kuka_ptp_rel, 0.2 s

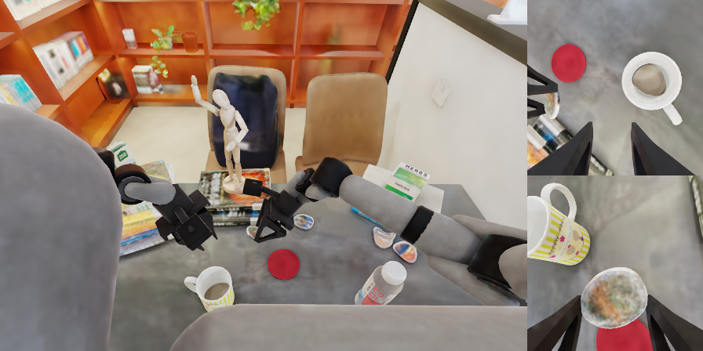R joints -21 24 -47 -103 -2 50 -64, 413 68 112, -26 60 -76, 94 -4 -35, 51. L joints -43 78 -64 -114 -15 -34 -52, 340 176 194, -17 -44 -88, -63 74 -25, 31. Torso joints 699. Base. Camera 65 60 675, 69 0 -72, 1 -100 1

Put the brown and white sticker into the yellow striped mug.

R: PTP_REL {A1 3.41, A2 0.13, A3 3.04, A4 -1.38, A5 5.24, A6 -1.54, A7 -2.45}
R: GRIP(46.6)
L: PTP_REL {A1 1.49, A2 -1.29, A3 2.87, A4 4.90, A5 1.38, A6 -9.01, A7 1.69}
L: GRIP(31.9)
